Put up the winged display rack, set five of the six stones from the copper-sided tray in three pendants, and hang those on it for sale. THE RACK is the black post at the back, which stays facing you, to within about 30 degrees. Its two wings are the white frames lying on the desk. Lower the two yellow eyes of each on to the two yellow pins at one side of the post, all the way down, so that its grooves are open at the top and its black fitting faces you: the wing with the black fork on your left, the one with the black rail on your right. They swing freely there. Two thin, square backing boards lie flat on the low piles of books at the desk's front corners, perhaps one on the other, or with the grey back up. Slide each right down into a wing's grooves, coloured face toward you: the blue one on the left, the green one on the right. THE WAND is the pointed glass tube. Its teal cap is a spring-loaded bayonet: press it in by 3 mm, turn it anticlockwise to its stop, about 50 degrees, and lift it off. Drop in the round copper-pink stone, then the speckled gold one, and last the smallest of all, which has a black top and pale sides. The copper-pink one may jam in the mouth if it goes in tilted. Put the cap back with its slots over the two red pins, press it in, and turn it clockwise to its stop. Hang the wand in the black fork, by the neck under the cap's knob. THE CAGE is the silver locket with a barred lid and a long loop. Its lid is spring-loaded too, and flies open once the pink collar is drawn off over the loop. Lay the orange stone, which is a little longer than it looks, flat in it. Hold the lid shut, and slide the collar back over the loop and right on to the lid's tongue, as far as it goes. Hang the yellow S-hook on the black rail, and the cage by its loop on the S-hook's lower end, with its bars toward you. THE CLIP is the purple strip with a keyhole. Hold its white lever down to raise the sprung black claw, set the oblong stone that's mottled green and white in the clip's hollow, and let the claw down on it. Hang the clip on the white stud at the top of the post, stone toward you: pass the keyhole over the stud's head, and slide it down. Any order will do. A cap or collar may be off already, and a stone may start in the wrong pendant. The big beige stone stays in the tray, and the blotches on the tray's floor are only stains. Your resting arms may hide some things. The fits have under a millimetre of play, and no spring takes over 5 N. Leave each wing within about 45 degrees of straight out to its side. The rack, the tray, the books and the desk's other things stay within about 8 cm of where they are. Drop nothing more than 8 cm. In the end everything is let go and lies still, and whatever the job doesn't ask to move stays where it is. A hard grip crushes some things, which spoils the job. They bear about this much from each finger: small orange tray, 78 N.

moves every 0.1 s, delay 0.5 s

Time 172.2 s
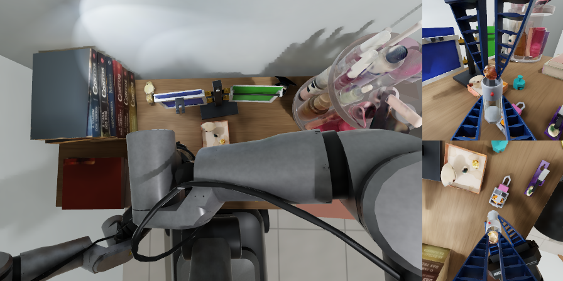C585 R476640241500600500535500406014e537545241 L478652243568511572573499431026e391589187

hold
hold
hold
hold
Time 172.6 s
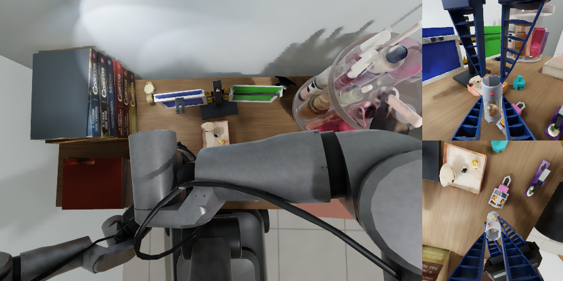C585 R476641241500600500535500406023e537545241 L478652242568511572573499431026e391589187

R500493500
R501485500
R517486514503495495500
R532492527505491491500
R539516532506490489500
R538536532506490489500e497512500
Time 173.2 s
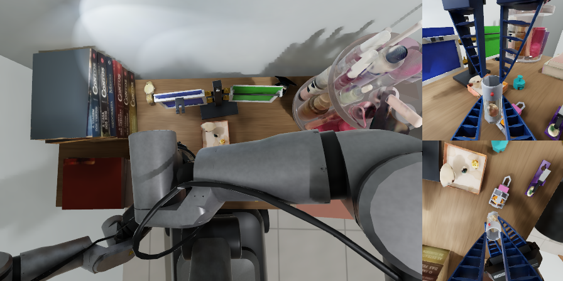C585 R476641241500600500535500406022e537544241 L478652242568511572573499431026e391589187

R535551524504492490500e494526498
R530555521503493491500
R521546512502496494500
R514534507501498496500
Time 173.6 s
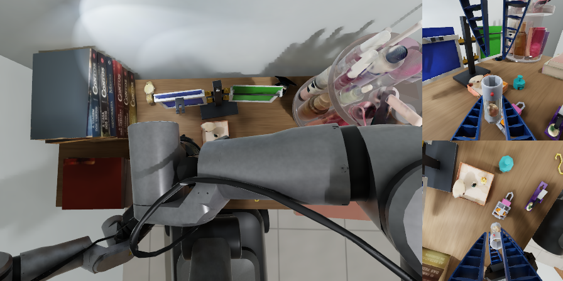C585 R484638248508600505544501410022e538542241 L478652242568511572573499431026e391589187

R506517503e503520497
R503506500e506513498
R499502497
hold
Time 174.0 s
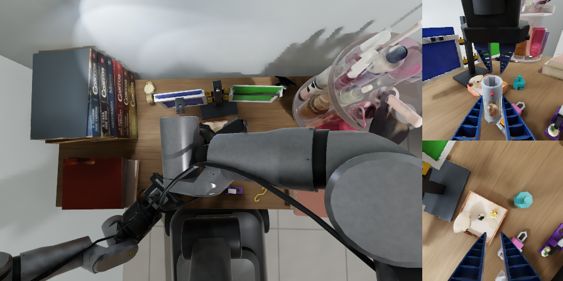C585 R496657259519597513555501416022e536550241 L478652242568511572573499431026e391589187

hold
hold
hold
hold
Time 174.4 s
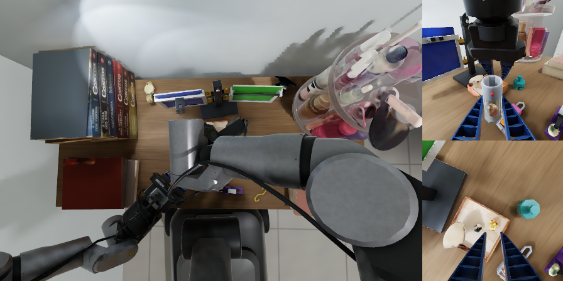C585 R499663260522597514556500417022e536557239 L478652242568511572573499431026e391589187

hold
R501507501
R503515502
R505519502
R505520501e505521494
R503514501e506519495
R500509497
R499503499
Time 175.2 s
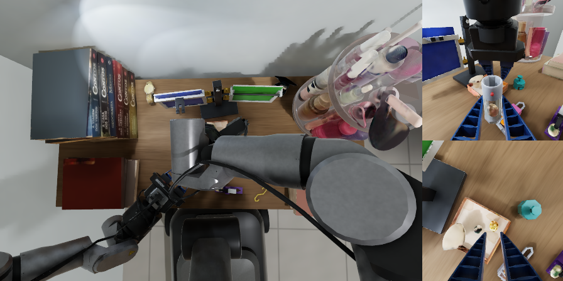C585 R499665261521597514556500417022e536559239 L478652242568511572573499431026e391589187

hold
R499500499500499501494
R499500499500499501494
R500500500500500500489
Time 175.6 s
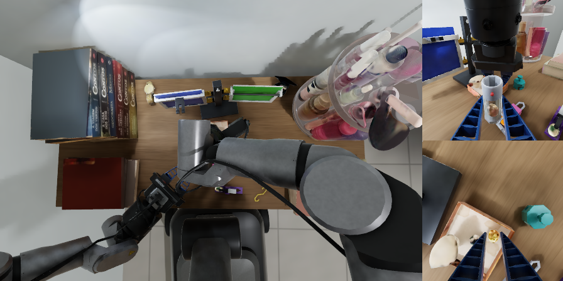C585 R501671261522597514556500417022e537565237 L478652242568511572573499431026e391589187

R500501500500500500490
R500501499500500500493
R500500499500500500493
R500500499500500500495
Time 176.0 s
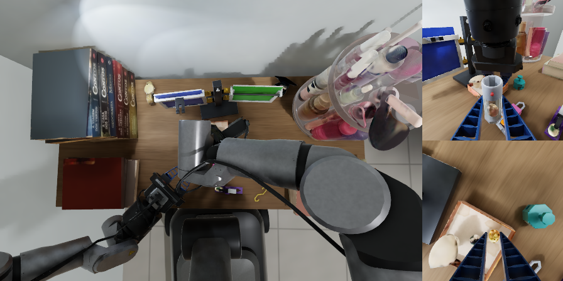C585 R500671261521597514556500417018e537565237 L478652242568511572573499431026e391589187

R500500500500500500495
R500500500500500500504
hold
R501493500
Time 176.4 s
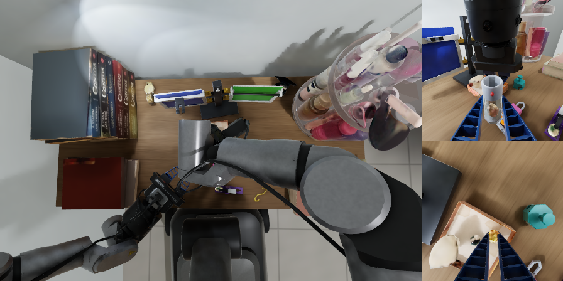C585 R501671262521597515556500417011e537565237 L478652242568511572573499431026e391589187

R500485500
R499475501
R497469501
R485464492500496500500
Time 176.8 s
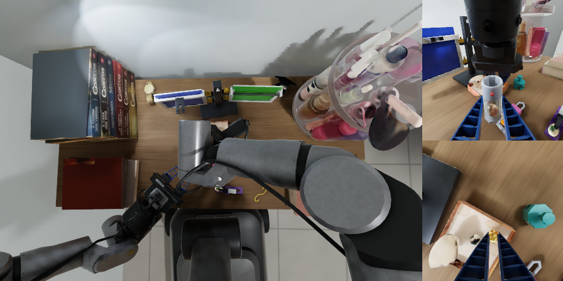C585 R500671261521597515556500417011e538565237 L478652242568511572573499431026e391589187

R474461484501492500500
R465460477501490501500
R463460474500489501500
R461460473500489501500e469462498
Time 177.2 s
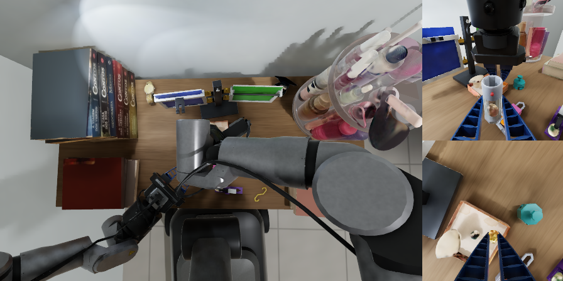C585 R501665260521597514556500417011e539561239 L478652242568511572573499431026e391589187

R461461473501489501500e465458494
R471471483502490499500
R478482486501492499500
R488499493501496500500
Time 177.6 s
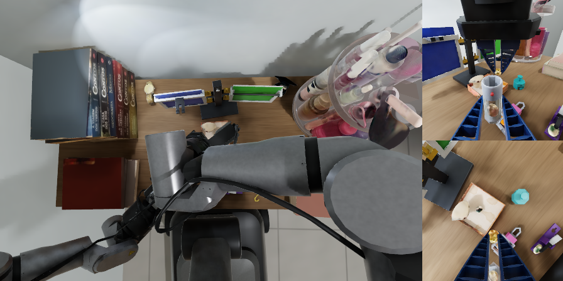C585 R491650253520597516564499423011e535552240 L478652242568511572573499431026e391589187

R495510498e489494496
R500510501e492493497
R501501503
R500499502
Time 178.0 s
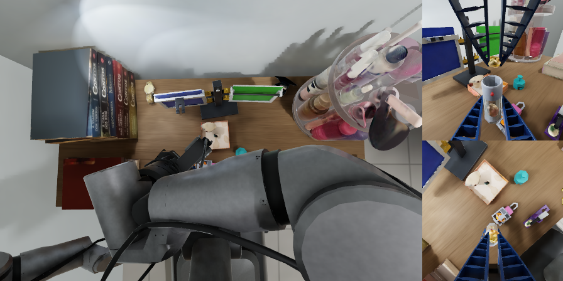C585 R478638242517597519574499433011e524541238 L478652242568511572573499431026e391589187

hold
hold
R500501500
R500503500
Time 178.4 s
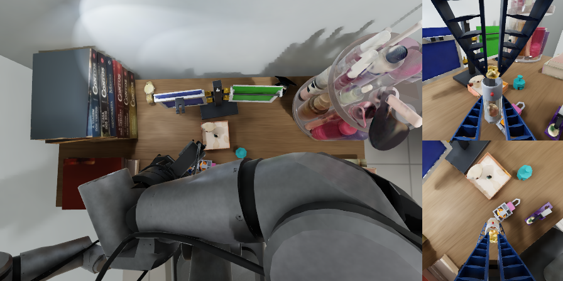C585 R476640241517597519576500435011e521539237 L478652242568511572573499431026e391589187

R500504501
R500504501
R500503500500500500514
R500501500500500500508
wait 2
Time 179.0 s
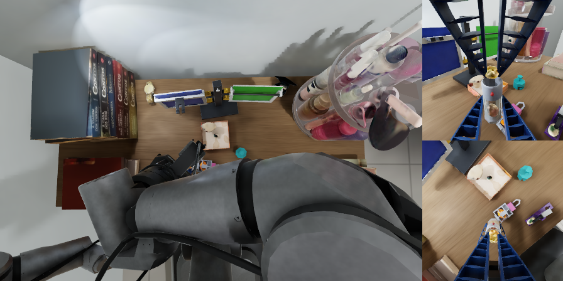C585 R476640241517597520576500435011e520539236 L478652242568511572573499431026e391589187

hold
hold
R501493500
R501485501
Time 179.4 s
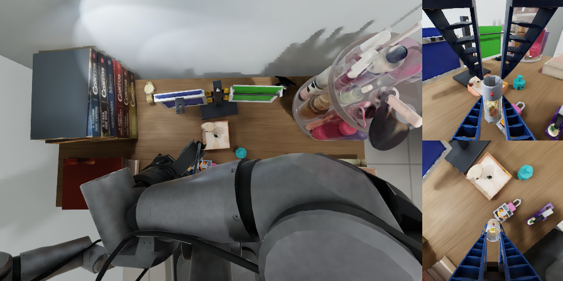C585 R476641241517597520576500435021e520540236 L478652242568511572573499431026e391589187

R508483512499516504500
R516485522498531507500
R523501530498538508500e533498509
R522515530498539509500e532508508
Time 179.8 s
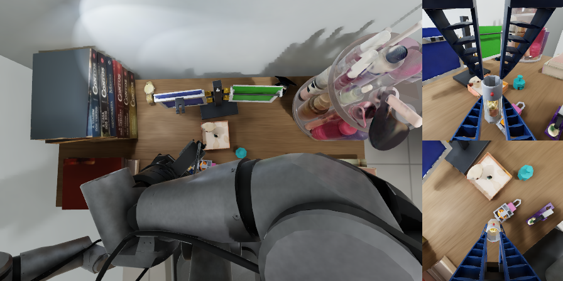C585 R476641241517597520576500435020e521539237 L478652242568511572573499431026e391589187

R526529531498540509500
R526536529497540509500
R526545526497537508500
R523551525497534508500
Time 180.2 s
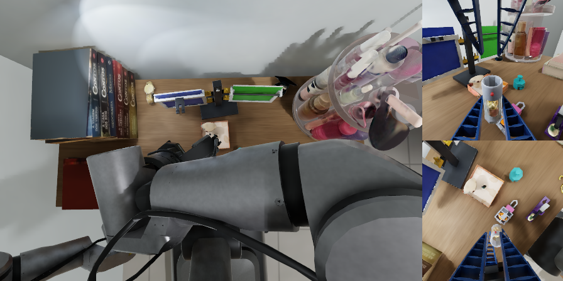C585 R480636247515598513554503416020e528537239 L478652242568511572573499431026e391589187

R518543517498525505500e515539495
R513532510498517503500e509531495
R503516502498508503500
R501506500
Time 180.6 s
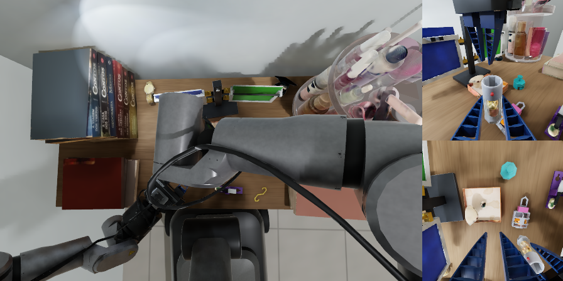C585 R489647260506600504499504400020e540545241 L478652242568511572573499431026e391589187

R498500499
hold
R498499499
hold
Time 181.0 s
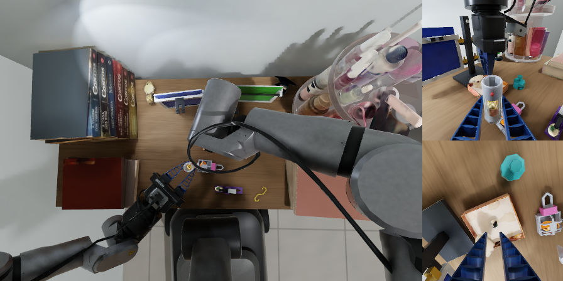C585 R495662267500600501467501405020e545557240 L478652242568511572573499431026e391589187

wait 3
R500508500
R499516500
R501520499
R502521499
R502515500
R502509499
R502503500
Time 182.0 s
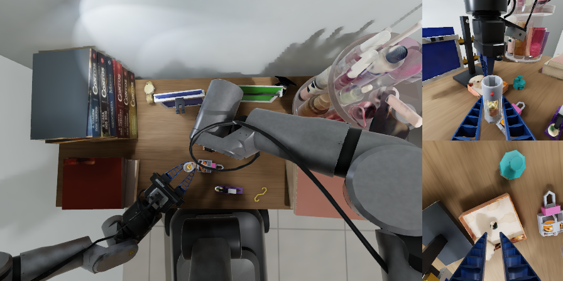C585 R494665267499600500466500406020e545559240 L478652242568511572573499431026e391589187

R502502500
R502501501500500499494e502505498
R502501501500500499494
R500501499500500500490
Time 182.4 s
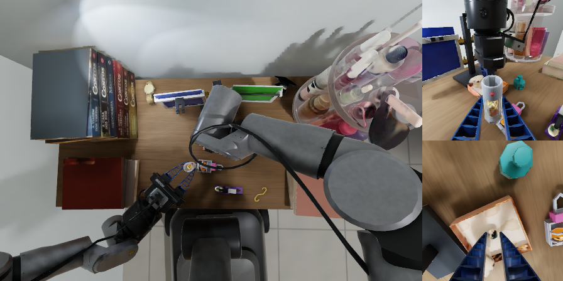C585 R494671267499600500466499406020e543564238 L478652242568511572573499431026e391589187

R500501500500499500491
R501500501500500500494
R501500501501500500495
R500500500501500500495
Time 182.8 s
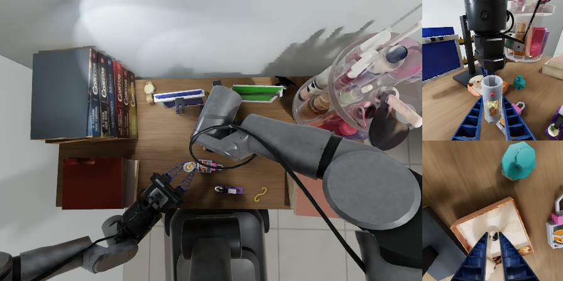C585 R495671267500600500466500406016e543565238 L478652242568511572573499431026e391589187

R500500500500500500504
hold
hold
hold
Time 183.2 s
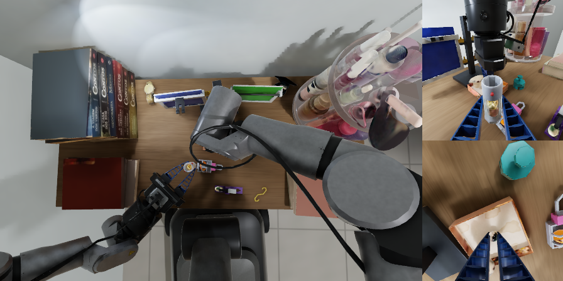C585 R495672267499600500466500406010e543565238 L478652242568511572573499431026e391589187

hold
hold
hold
R500493500
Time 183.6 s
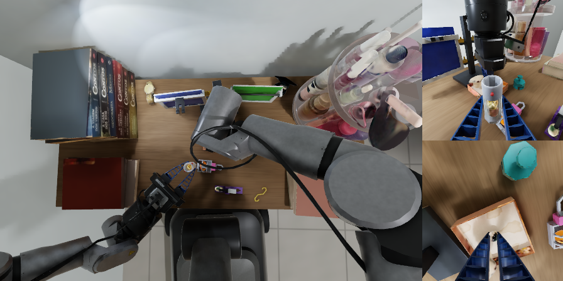C585 R495672267500600501466500406010e543565238 L478652242568511572573499431026e391589187

R500485500
R500475501500499500500
R498469500500498500500
R489464489501488500500
R480461478501478500500
R474460469500471500500
R473460468501470500500
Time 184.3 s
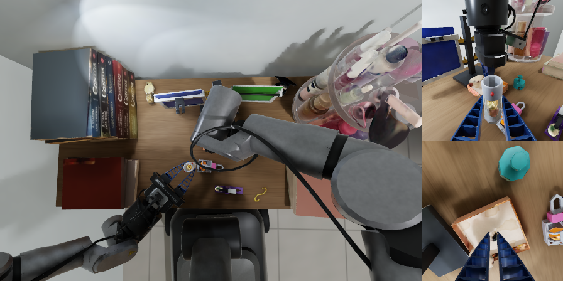C585 R495668266500600500467500406010e544562239 L478652242568511572573499431026e391589187

R471460466501469501500
R470460465500468500500
R476472472500475500500
R481483480501481501500
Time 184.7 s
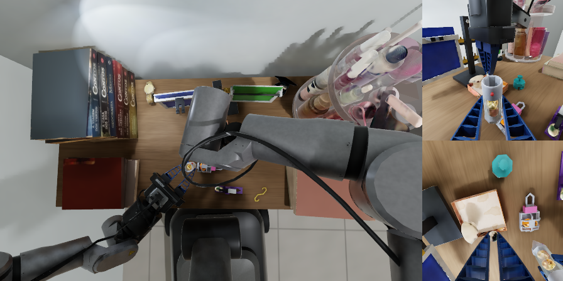C585 R490654259500600500488500401010e545553241 L478652242568511572573499431026e391589187

R492500490500490500500
R496510496500497500500
R501510500e496500499
R502504500e497497500
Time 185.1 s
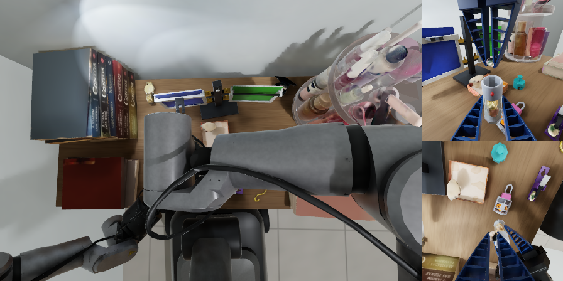C585 R479639245500600500531500405010e541545242 L478652242568511572573499431026e391589187

R501500502
hold
hold
R501502501
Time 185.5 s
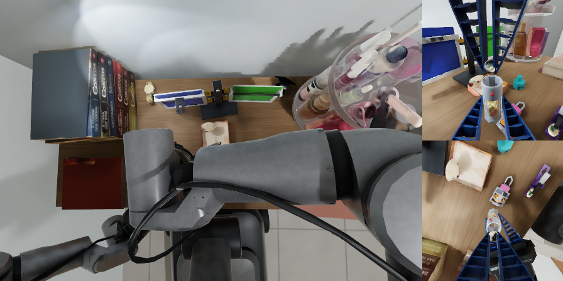C585 R475639241499600500543500410010e537544241 L478652242568511572573499431026e391589187

R500504501
R500503500
R500504500
R500505500
R500504500
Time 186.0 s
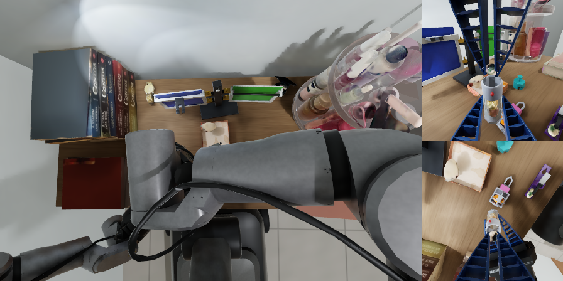C585 R476639241500600500543500410010e537543241 L478652242568511572573499431026e391589187

R500502500500500500514
R500501501500500500508
R501500501
R501500500
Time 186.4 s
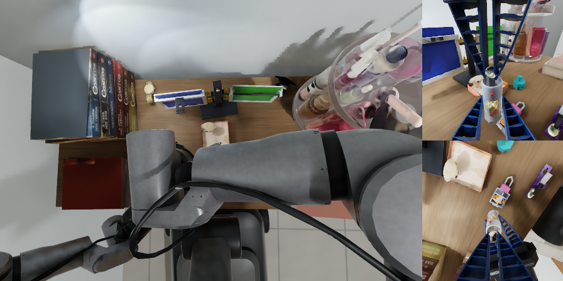C585 R475641241500600500543500410010e536544241 L478652242568511572573499431026e391589187

hold
hold
hold
R501493500
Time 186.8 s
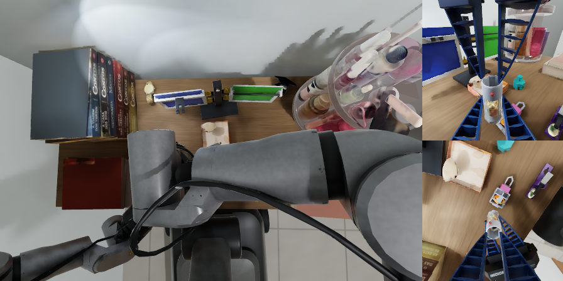C585 R475641241500600500542500409019e536544241 L478652242568511572573499431026e391589187

R501486500
R518485505500497500500
R537488510500494500500
R547505513500495500507
R547522511500495500507
R547535508500494500513
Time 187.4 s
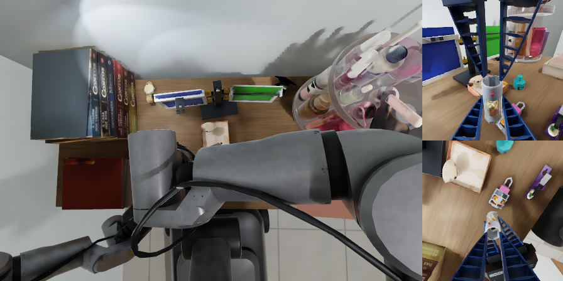C585 R476640241500600500543500410018e538544241 L478652242568511572573499431026e391589187

R545539508499495500510
R545542507499495499515
R545542509500496499510
R536533505499497499509e524524491
